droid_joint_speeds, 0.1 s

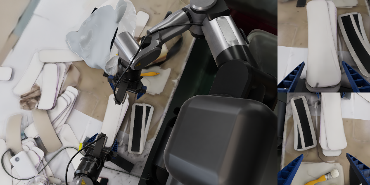R joints -45 -63 46 -114 100 -73 49, 317 -136 155, -2 35 -94, 100 8 0, 101. L joints -37 56 -58 -94 -81 -41 -24, 328 83 68, 6 -68 -73, -100 -8 0, 89. Camera 199 1 1037, 8 -18 -98, -92 -39 0

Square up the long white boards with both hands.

[-0.18, 0.45, 0.26, 0.35, 0.25, 0.05, 0.10, 0.00, 0.00, 0.00, 0.00, 0.00, 0.00, 0.00, 0.00, 0.11]
